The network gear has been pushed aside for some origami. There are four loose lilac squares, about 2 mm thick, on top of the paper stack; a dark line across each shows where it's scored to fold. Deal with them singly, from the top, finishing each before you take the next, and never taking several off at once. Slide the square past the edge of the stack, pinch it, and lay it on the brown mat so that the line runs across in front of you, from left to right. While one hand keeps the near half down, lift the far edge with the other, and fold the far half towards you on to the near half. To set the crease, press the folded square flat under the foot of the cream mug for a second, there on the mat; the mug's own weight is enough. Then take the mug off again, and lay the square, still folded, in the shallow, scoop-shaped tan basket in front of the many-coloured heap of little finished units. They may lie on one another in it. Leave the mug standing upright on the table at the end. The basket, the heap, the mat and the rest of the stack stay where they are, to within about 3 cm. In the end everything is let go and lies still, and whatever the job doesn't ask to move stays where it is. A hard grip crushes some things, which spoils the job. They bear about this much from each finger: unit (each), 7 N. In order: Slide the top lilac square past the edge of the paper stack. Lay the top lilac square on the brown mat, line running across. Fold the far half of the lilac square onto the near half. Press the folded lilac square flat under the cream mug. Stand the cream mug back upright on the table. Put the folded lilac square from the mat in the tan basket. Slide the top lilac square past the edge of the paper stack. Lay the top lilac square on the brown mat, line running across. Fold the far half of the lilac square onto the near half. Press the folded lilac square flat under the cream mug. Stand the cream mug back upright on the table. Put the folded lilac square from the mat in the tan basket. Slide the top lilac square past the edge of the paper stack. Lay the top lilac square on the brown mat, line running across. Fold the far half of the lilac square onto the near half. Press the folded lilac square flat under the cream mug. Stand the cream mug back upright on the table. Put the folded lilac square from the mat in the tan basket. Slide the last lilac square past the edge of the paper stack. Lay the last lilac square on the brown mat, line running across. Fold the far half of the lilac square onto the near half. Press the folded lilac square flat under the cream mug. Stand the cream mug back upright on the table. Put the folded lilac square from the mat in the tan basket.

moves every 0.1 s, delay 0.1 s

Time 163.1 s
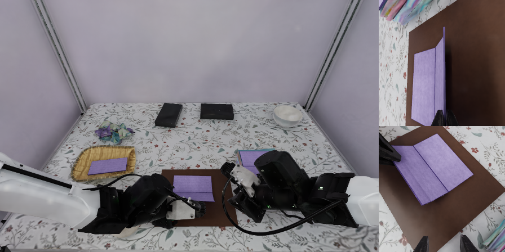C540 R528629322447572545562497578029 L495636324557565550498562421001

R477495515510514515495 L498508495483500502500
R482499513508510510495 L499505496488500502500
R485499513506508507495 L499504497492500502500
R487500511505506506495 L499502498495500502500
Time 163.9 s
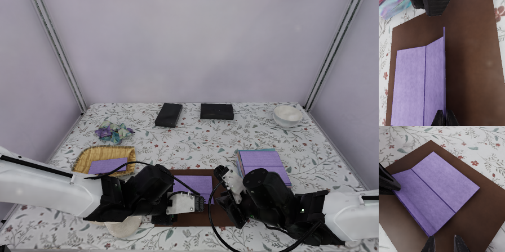C540 R520632324444562556571501570016 L495638322557573538498547412001

R491502506504503503495 L499502500
R492500506504503502495 L499502500
R494498506504503502495
R495497505503503502495
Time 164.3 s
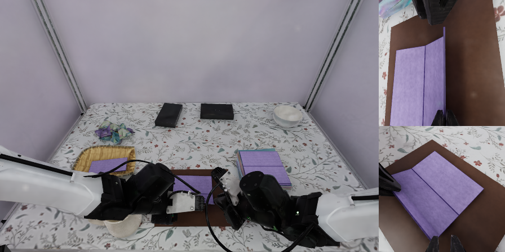C540 R519633324444561556571501570009 L494638322556574537498546411001

R495498505503502502495
R495498505503502502495
R496498505503502502500
R497497504
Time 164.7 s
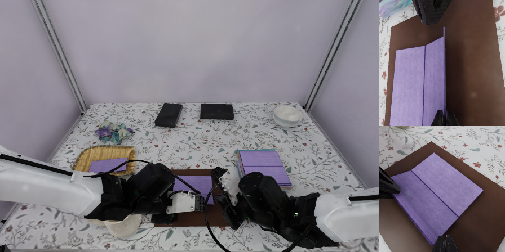C540 R518634324444560558572500569000 L494638322556574537498546411001

R498497503
R499498501501500501509
hold
hold
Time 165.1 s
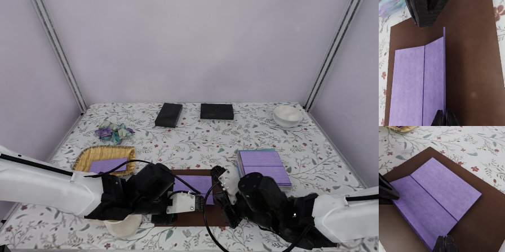C540 R517633325444558560573500568000 L494638322556574537497546411001

hold
R501502499
R501502499
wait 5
R499503499 L500499501500500499514
R498505500 L500498502500500499509
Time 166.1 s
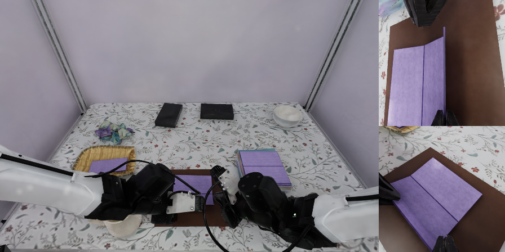C540 R517632325444557559573500569000 L494638322556574537497546411003

R496508500 L500499500498500500516
R493509501 L501500497496500500508
R490507502 L501501490491500500512
R487506502 L500503483485500501506
